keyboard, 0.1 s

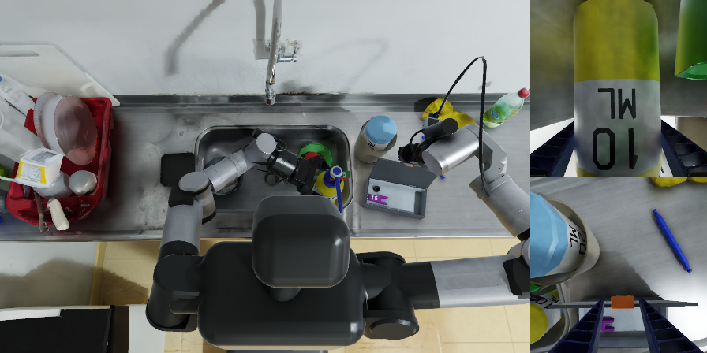R 435 958 386, 7 93 35, 98 0 -22, 45. L 215 1105 350, 84 45 -29, 33 0 94, 88. Camera 1218, 0 94 33, 100 0 0

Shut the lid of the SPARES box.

R> a1 L> x40
